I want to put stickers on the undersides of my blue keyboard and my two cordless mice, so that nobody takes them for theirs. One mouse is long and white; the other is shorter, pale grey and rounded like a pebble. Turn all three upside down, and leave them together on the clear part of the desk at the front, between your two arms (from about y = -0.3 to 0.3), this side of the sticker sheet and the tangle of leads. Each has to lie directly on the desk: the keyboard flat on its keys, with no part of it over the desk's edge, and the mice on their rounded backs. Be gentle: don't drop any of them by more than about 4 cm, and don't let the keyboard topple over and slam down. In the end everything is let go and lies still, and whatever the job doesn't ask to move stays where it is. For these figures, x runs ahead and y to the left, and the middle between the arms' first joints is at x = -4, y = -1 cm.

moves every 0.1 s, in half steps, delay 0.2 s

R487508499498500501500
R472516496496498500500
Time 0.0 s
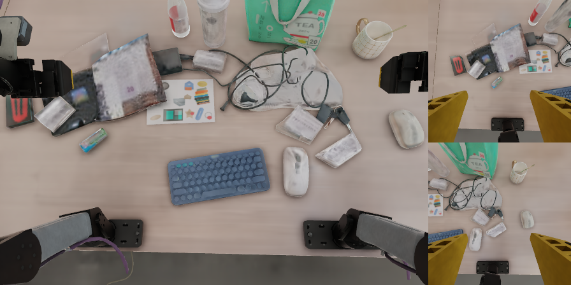C571 R585610318502587549600498499093 L409612321501588547600500499093

R434540493489498500500
R407554489487498499500
R379570486484502498500
R370572485484506498500
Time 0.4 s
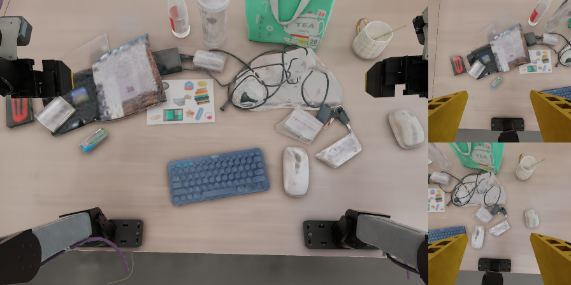C571 R578615318499590543600499504093 L409612321501588547600500499093

R366576487484510498500
R367580493483514496500
R365590498481516495500
R360596498479516496500
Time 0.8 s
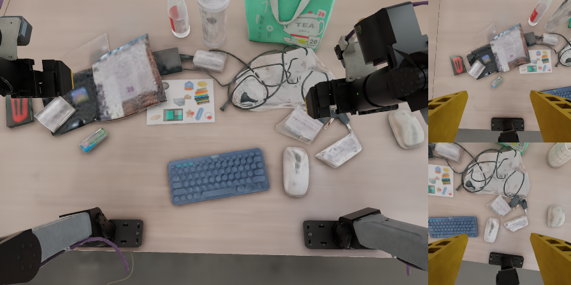C571 R553628313497595531599499514093 L409612321501588547600500499093

R360594496480514498500
R359592494480514498500
R360588496482512499500
R357578499484508503500
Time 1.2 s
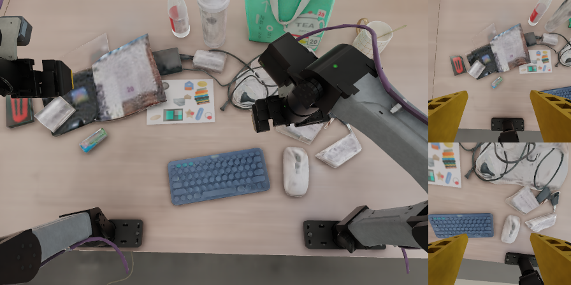C571 R529645311501599517599497515093 L409612321501588547600500499093

R363570499485506506500
R373570497485506506500
R389566494485504506500
R404564493486504504500
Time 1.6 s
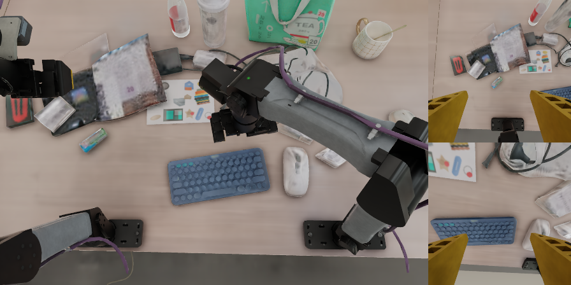C571 R507660310503600507599496516093 L409612321501588547600500499093

R428546493488504503500
R448530494490502502500
R470512495494502502500
R485502495
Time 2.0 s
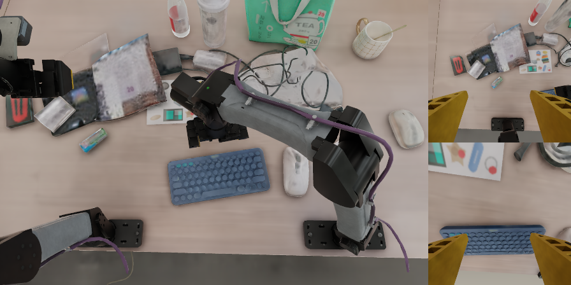C571 R493671310502600502599497516093 L409612321500588547600500499093

R491500495
R493500494
R495500493
R494500492
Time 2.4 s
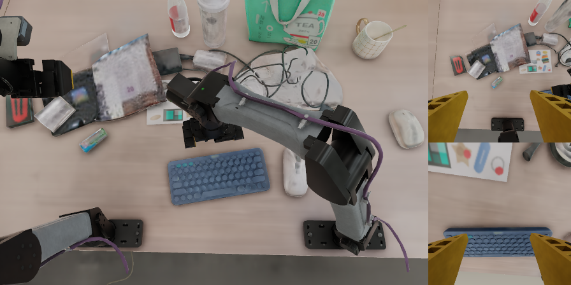C571 R491672310501600501599498516093 L409612321500588547600500499093

R495500493
R498500494
R502502495
R507502495
R508502494
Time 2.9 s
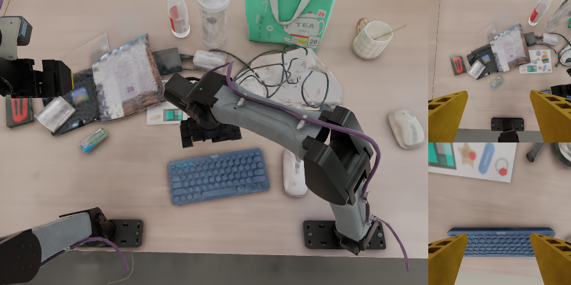C571 R490672310500600501599500516093 L409612321500588547600500499093

R508500494
R506500498
R504500498
hold
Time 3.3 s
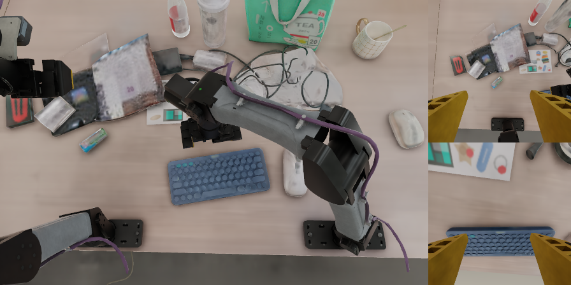C571 R490672309501600500599499515093 L409612321500588547600500499093

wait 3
R499508498497500499500
R499518498496500500500
R500540494488500498500
R498558490486500497500
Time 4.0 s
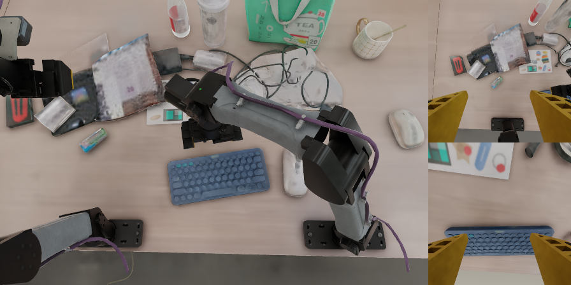C571 R491673309502600500599498515093 L409612321500588547600500499093

R498568490485500500500
R497568493487500501500
R498556496493498503500
R498546501
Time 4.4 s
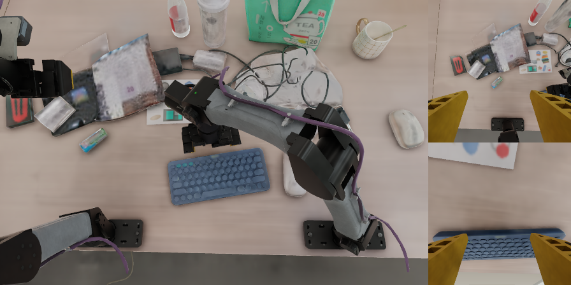C571 R490680307505600492599497515093 L409612321500588547600500499093

R499526498497498503500
R500512496
R503504486
R504502479497496503500
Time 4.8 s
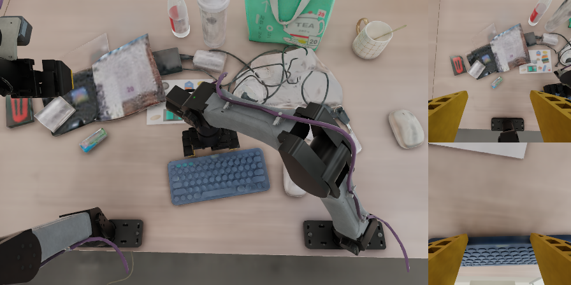C571 R490684306504599490599497515093 L409612321500588547600500499093

R503500471497494503500
R496494465500490504500
R493492453500488504500
R492490440499484503500
